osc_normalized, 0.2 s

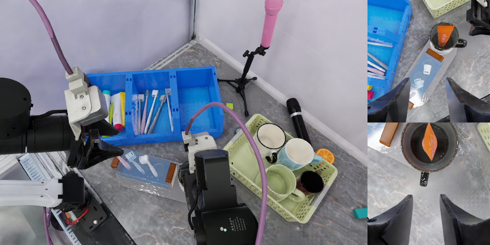R 260 60 184, 28 48 -83, 86 -51 -1, 32. L 175 217 346, 78 -36 -51, -42 -91 0, 39. Camera 145 -3 767, 32 33 -89, 73 -69 0

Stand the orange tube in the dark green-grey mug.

[-0.074, -0.176, 0.137, 0.132, -0.079, -0.119, 0.19, 0.000, 0.000, 0.000, 0.000, 0.000, 0.000, 0.04]
